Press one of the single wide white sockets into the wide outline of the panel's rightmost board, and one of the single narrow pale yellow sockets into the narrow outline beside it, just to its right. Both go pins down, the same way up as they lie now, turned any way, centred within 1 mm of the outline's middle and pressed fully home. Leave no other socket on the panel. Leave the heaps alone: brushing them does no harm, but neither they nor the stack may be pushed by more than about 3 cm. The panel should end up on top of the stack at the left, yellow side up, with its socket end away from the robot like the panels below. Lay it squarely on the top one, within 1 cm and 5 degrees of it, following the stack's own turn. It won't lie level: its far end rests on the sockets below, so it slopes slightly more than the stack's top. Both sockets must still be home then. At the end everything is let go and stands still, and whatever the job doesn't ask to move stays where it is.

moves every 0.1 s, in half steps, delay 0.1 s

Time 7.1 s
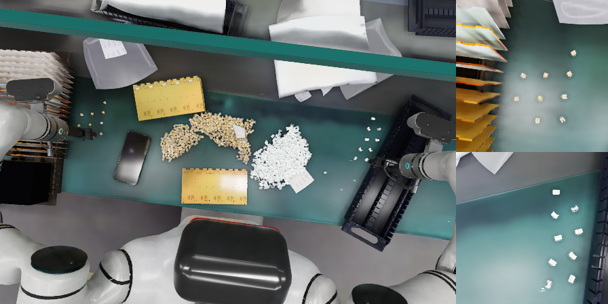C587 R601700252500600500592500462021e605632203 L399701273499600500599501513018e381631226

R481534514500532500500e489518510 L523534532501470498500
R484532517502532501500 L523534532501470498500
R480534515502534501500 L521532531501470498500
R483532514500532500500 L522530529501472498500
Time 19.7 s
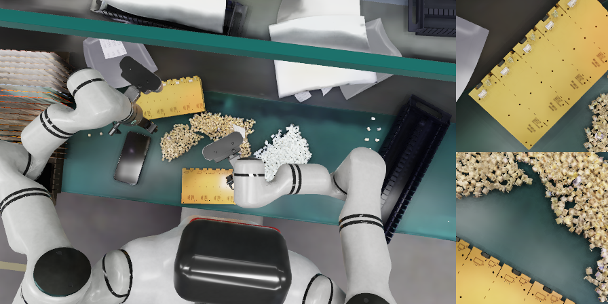C587 R506716246500600501587500549009e558640245 L441699281500600500580500440004e399630253

R498522499e502492505
R501520503
R501518503
R500512500
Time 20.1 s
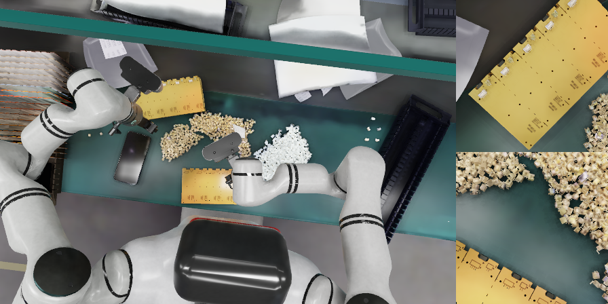C587 R506720246500600501587500549009e558640245 L441699281500600500580500440004e399630253

R501512498
R503514499
R501514498e499492506
R500514500e499490508
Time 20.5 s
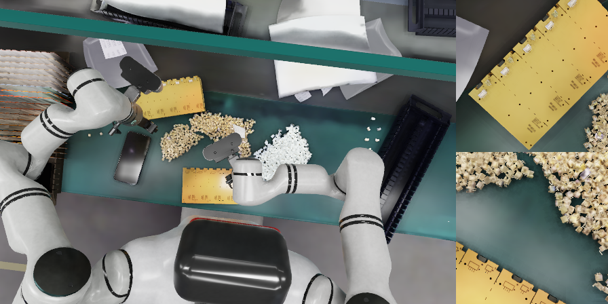C587 R506722246500600500587500549009e559641245 L441699281500600500580500440004e399630253

R499512502
R500508500
R500504500
R500504500
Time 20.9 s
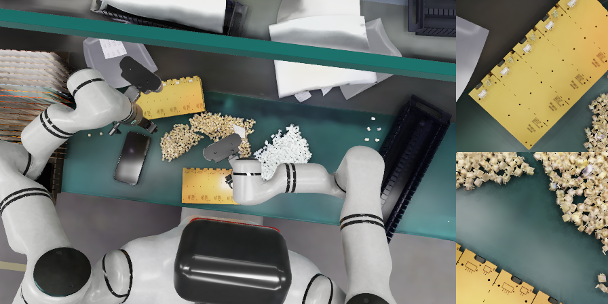C587 R506723246500600500587500549009e559640246 L441699281500600500580500440004e399630253

R500504500
R500504500
R500504500
R500504500
R500504500
R500502500500500500514
R500498500500500500510
R500494500500500500508 L510502491
R503490503 L521504483498504499496
R505486504 L542508468498510499496
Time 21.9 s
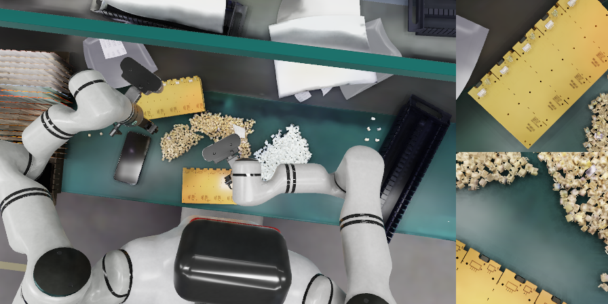C587 R506722246500600500587500549017e558639246 L442699280500600500579500439004e400631253

R500484500e499480513 L555510459498510499496
R500488500e499480513 L547508468498510499496
R506484501500502500529 L544508469498510499496
R512478497497506501529 L552510461498510499496
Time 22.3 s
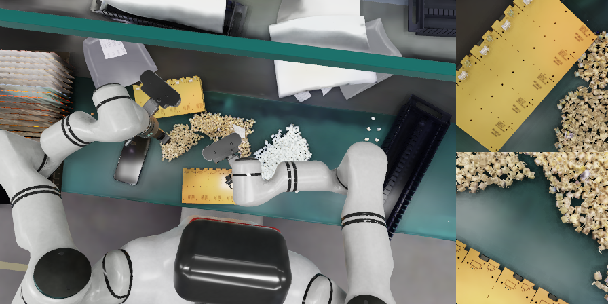C587 R506719246500600500587500548027e559636248 L451701273500600499576499434004e406634255

R514476497497506501519 L559510456498512499496
R527480494498512504500 L558510458498512499496e540506518
R541484487495518507500 L560510457498512499496e543504517
R547486488496518505500 L556510461499512497496
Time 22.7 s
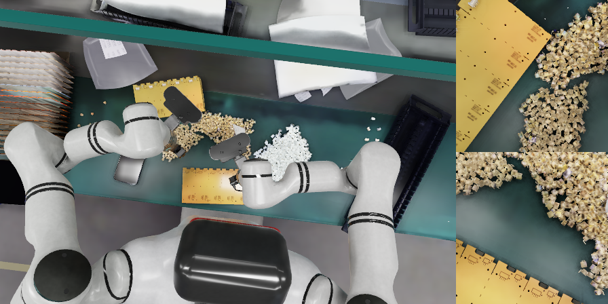C587 R511715244497600499591504542046e566635247 L462704264499600497570499429004e414636258

R554488486495522507500 L557512459499512497496
R561490481494526508500 L560516458499512497496
R557494485493526506500 L551512463496512498496
R557492484492524508500 L551514463496510498496
